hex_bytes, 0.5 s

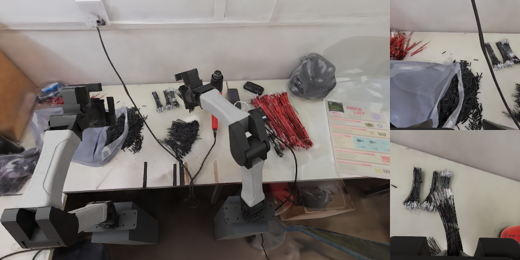R -22 762 571, -27 76 60, 92 2 39, 17. L -337 661 422, -4 70 71, 100 -1 7, 74. Camera 877, 1 87 50, 100 -1 0

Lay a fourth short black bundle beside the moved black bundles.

9868A5B09701823947FFF800800800800800800000
